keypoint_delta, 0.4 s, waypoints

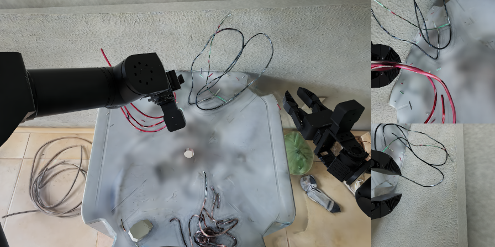R 319 616 365, -26 28 92, 96 0 27, 35. L -33 685 432, 13 86 50, -93 28 -25, 7. Camera 848, 1 91 40, 100 -1 0

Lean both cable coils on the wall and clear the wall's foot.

R500500500496500499504500501 L507512509498486524488497511
